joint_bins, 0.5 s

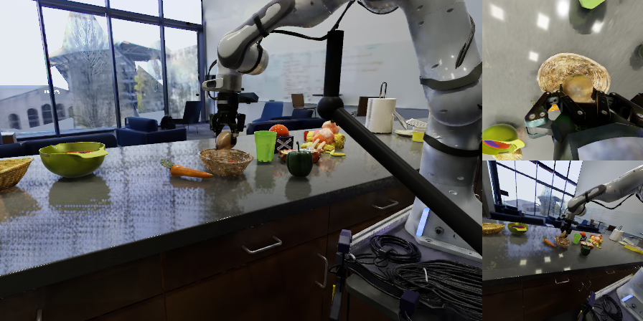R joints 15 20 4 -105 10 122 -91, 581 234 97, -9 15 -98, -97 -24 5, 63. Camera -225 815 279, 76 -61 -24, -63 -78 0

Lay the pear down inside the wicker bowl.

127 129 129 128 127 128 126 68
